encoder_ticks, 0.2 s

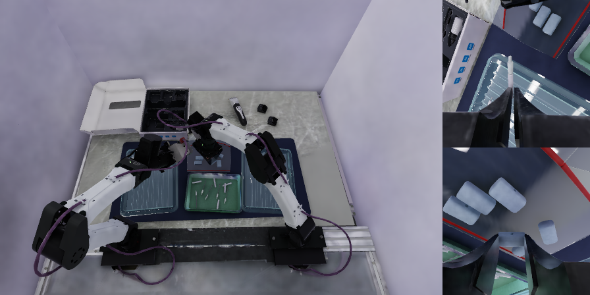R joints 43 137 113 -59 0 3, 329 11 27, 10 8 -99, 65 -76 0, 31. L joints -26 67 37 -12 8 40, 292 168 119, 61 -44 -66, -78 -47 -41, 4. Camera -177 2 965, 52 -3 -86, -2 -100 3
2536,3602,3334,1374,2052,2082,31,1749,2810,2466,1912,2145,2508,4

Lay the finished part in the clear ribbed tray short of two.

2508,3403,3215,1326,2048,2070,0,1635,2925,2365,2328,2175,2781,0
